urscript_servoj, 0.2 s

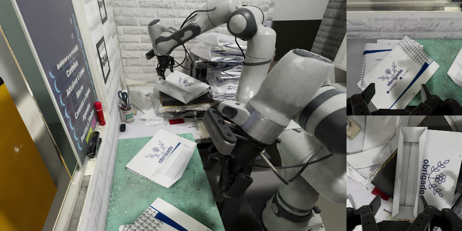R joints -29 -2 -14 -119 -21 115 15, 336 -645 311, -23 -24 -94, -72 -61 33, 77. L joints 6 -63 4 -162 1 125 8, 342 274 392, 45 0 -89, -1 -100 -1, 88. Camera 482 582 810, -12 -83 -55, -99 14 0
servoj([-0.5071, -0.0282, -0.2515, -2.0740, -0.3716, 2.0090, 0.2547]) # right
rq_move(32) # right
servoj([0.1067, -1.1041, 0.0765, -2.8293, 0.0206, 2.1828, 0.1377]) # left
rq_move(1) # left

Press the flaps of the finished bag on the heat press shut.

servoj([-0.5176, 0.0747, -0.2611, -1.9986, -0.3745, 2.0017, 0.2713]) # right
rq_move(33) # right
